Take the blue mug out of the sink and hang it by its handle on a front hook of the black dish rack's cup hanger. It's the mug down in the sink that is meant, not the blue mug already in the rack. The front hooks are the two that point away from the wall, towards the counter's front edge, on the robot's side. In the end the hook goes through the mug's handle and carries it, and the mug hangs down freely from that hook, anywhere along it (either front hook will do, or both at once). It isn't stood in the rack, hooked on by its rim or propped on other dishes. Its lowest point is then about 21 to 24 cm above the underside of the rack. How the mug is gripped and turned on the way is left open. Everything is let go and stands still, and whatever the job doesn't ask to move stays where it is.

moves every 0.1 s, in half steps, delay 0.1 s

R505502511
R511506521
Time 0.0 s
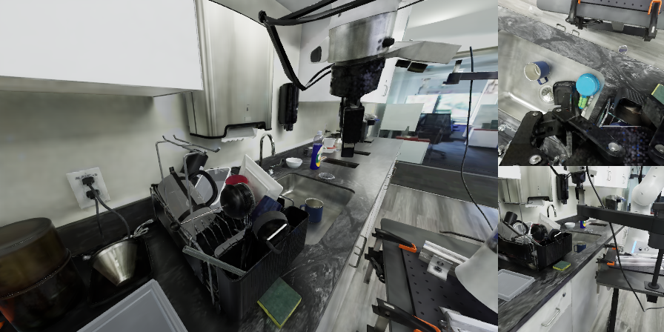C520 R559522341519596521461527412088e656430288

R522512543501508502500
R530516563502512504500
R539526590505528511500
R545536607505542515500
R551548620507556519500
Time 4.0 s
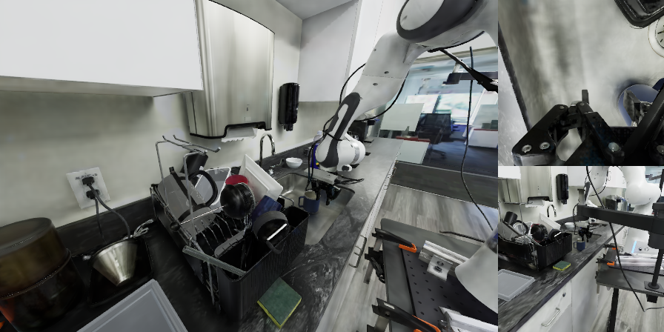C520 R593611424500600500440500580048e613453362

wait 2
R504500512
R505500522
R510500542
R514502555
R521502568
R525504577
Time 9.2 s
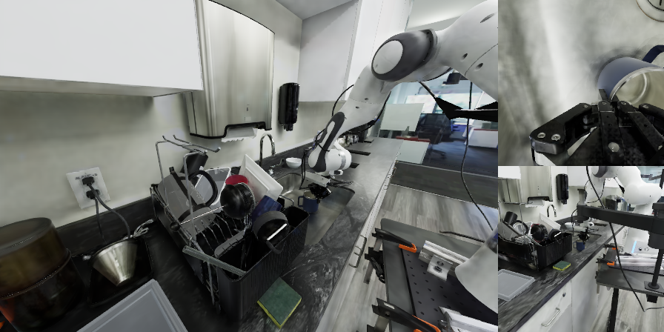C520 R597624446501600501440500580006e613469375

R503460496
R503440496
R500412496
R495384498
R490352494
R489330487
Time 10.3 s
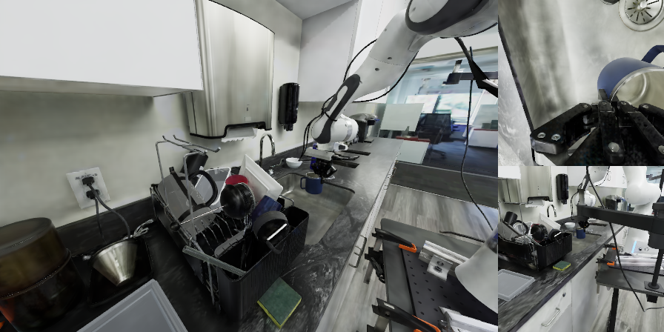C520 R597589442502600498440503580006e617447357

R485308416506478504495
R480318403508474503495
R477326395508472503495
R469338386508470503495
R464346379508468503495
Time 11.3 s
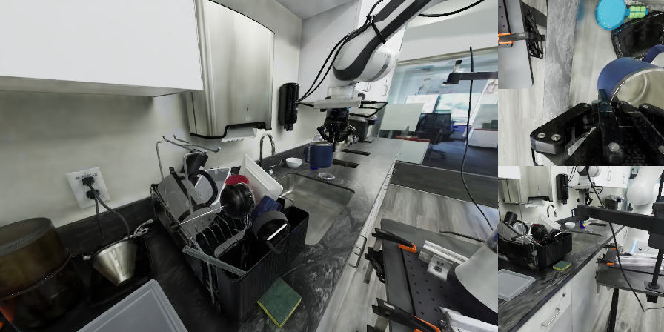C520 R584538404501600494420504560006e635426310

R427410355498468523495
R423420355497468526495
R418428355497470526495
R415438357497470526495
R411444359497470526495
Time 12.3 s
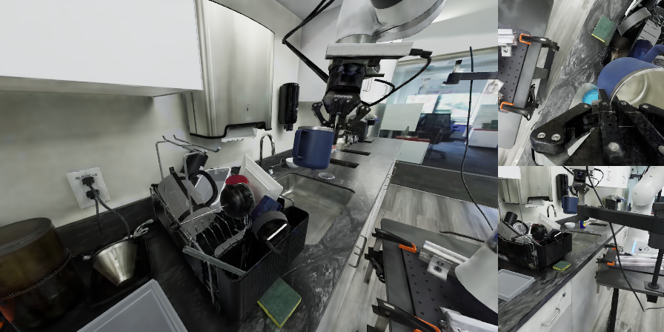C520 R553520349483596477406491532006e654429288

R380480390501490524495
R380486408502498521495
R379490420502502517495
R385496441504504513495
R386494456505504511495
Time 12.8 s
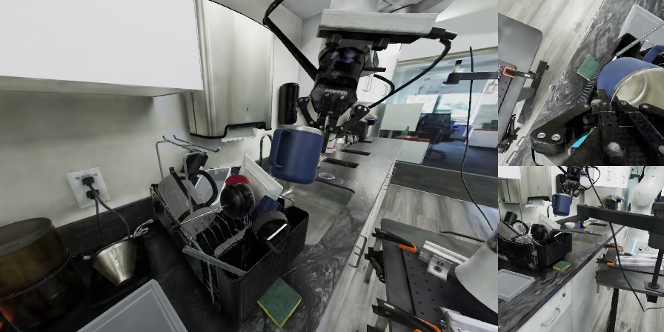C520 R536519326477593471405484526006e654429289

R394492475505504511495
R399488486504504509495
R412486499503502510495
R423484507503502510495
R438482511504504512495
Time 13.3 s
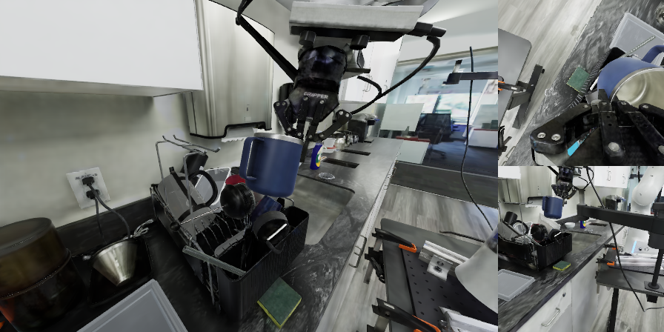C520 R525521319477593472405485525006e646427293

R450482512505504511495
R460480509505504511495
R463480507505504511495
R466480508505504511495
R466480508505502511495
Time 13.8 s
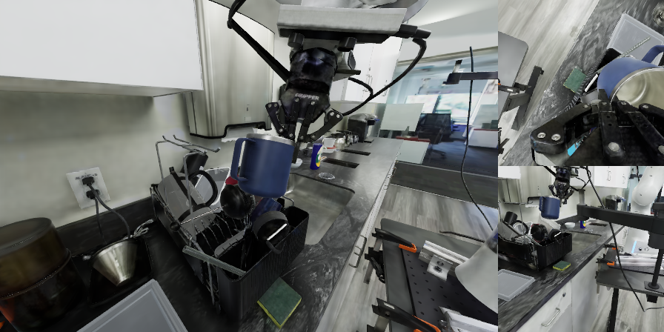C520 R522521319477593471405485526006e643427294

R472482507504502509495
R481488507504502507495
R490496507
R498500505
R502502504
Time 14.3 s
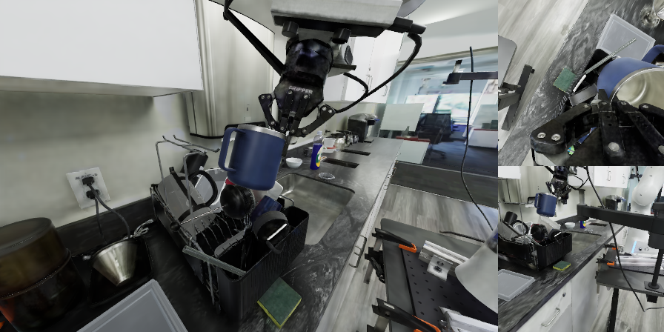C520 R517518320472592474406479527006e643427294

R502502504
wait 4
R497502504
R492502511500496500495
R487504522501494502495
R480506532503490501495
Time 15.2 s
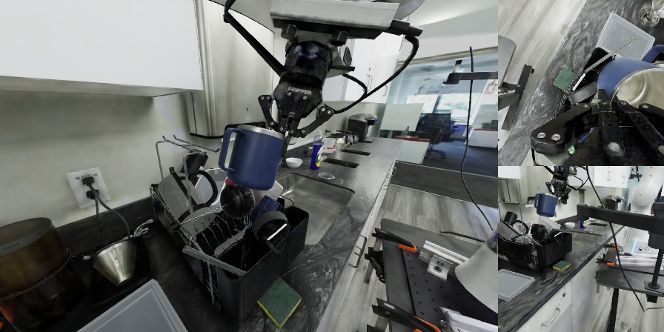C520 R517519321472592474406479527006e642427294

R475508539503488501495
R472508543503488501495
R470512542501490502495
R468514543499494503495
R469520540497496504495
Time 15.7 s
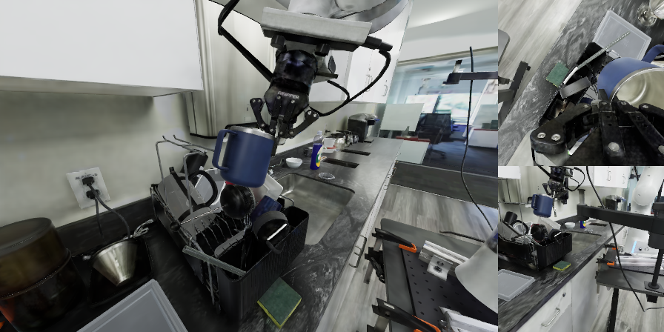C520 R513520326472592473405477523006e637426298

R467522537495496507495
R466524530490496512495
R466526526487496513495
R466528522484496517495
R465530520480498519495
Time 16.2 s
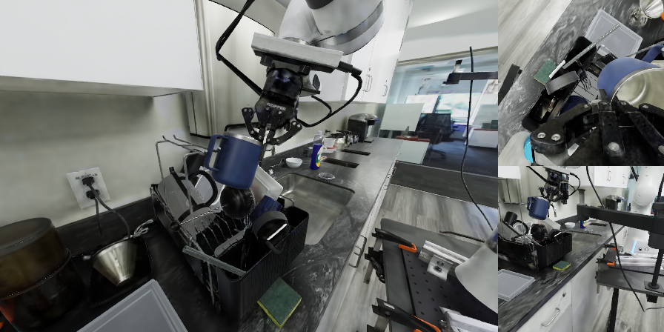C520 R508524332467589468407473523006e630426304

R465530515479498522495
R464530513479498522495
R463530512479496522495
R462530510479496522495
R459528507479496522495
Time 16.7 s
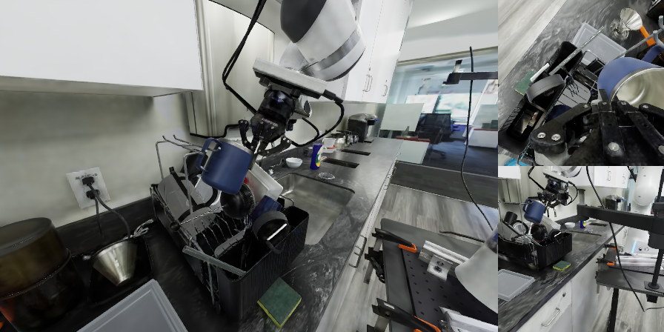C520 R502530335455578457411464528006e624426310

R460528505479496522495
R462524499479496522495
R465522497479494520495
R472518494481494516495
R478514496485494514495
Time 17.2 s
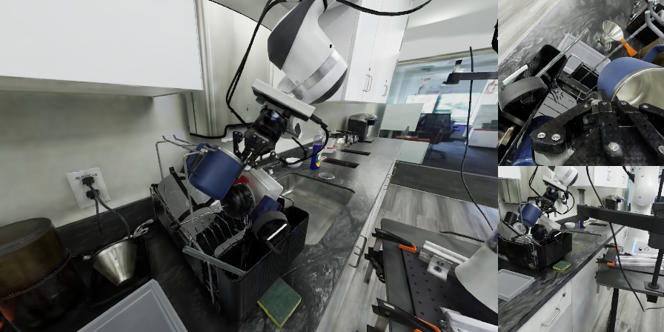C520 R495535336445566449417456533006e616428316

R487510496487494511495
R495508494490494507495
R501506493493494504495
R504504494494494501495
R506504495496496500495
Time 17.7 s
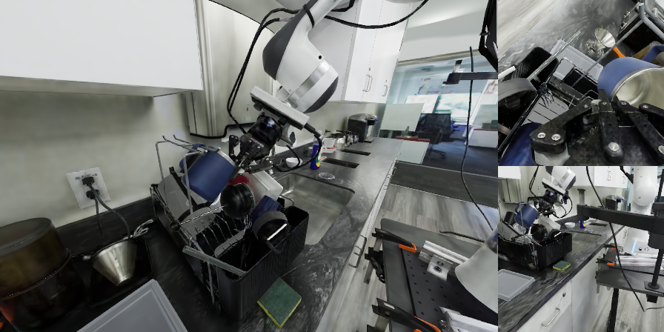C520 R492537336441561446419453535006e612430319

R508502494496496500495
R508502494496496500495
R508502494496496500495
R506504495
R504504496
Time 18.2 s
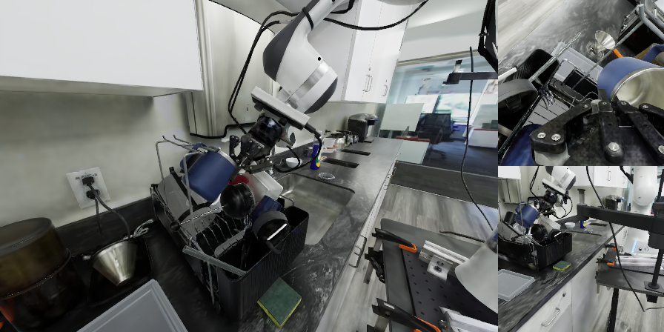C520 R492537336442559444419453535006e612430319

R503504496
R501504497
R501504497
R501504497
R501504497
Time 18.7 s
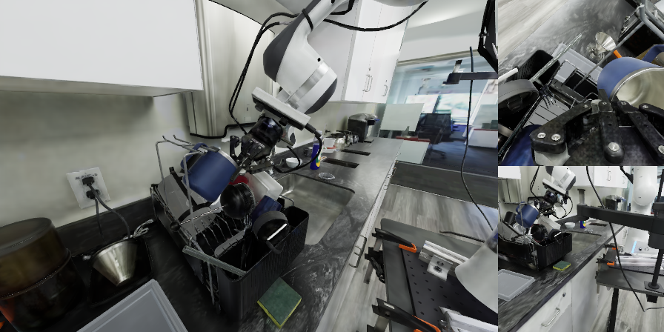C520 R492537336442559444419453535006e612430320

hold
hold
hold
hold
R503502501502500499531
R503502501502500499531
